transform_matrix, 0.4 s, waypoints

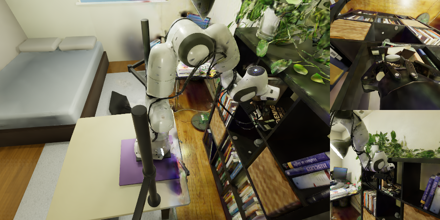R 604 50 466, 48 5 -88, -8 100 1, 53. Camera -35 -528 1156, 8 69 -72, 99 -12 0
matrix: -0.873 -0.085 0.480 0.604 -0.071 0.996 0.048 0.050 -0.482 0.007 -0.876 0.466; gripper: 0.053

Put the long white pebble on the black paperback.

matrix: -0.850 -0.101 0.517 0.636 -0.082 0.995 0.059 0.060 -0.520 0.008 -0.854 0.437; gripper: 0.012
